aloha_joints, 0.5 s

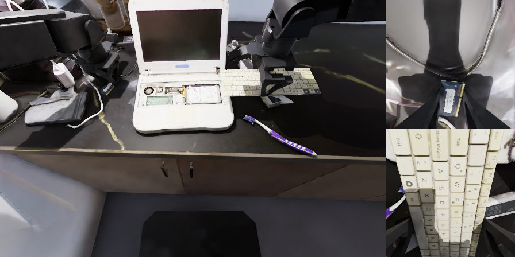R joints -95 35 111 -92 -78 34 66, 556 -151 83, 4 1 -100, 100 4 4, 90. L joints 78 -43 -97 78 91 20 -72, 626 290 12, 1 0 -100, -26 -97 0, 31. Torso joints 60. Base. Camera 218 26 407, 50 0 -86, -1 -100 -1
[1.362, -0.756, -1.698, 1.353, 1.583, 0.347, -1.252, 0.31, -1.665, 0.608, 1.944, -1.598, -1.362, 0.592, 1.146, 0.90, 0.060, 0.000, 0.000, 0.000]

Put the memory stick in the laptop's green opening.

[1.372, -0.757, -1.698, 1.394, 1.583, 0.413, -1.284, 0.24, -1.665, 0.608, 1.944, -1.598, -1.362, 0.592, 1.146, 0.50, 0.060, 0.000, 0.000, 0.000]
